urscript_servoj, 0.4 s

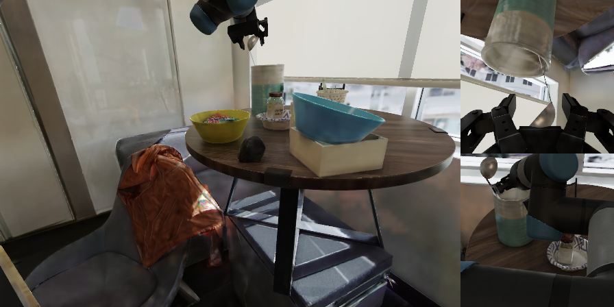R joints -208 -51 74 -158 -55 142, 872 -147 270, 78 24 -58, -37 92 -12, 60. Camera 72 -611 204, 75 55 -37, 58 -81 -5
servoj([-3.6253, -0.8925, 1.2968, -2.7567, -0.9591, 2.4755])
rq_move(76)

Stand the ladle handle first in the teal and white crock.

servoj([-3.6713, -0.9868, 1.3675, -2.7154, -0.9287, 2.4343])
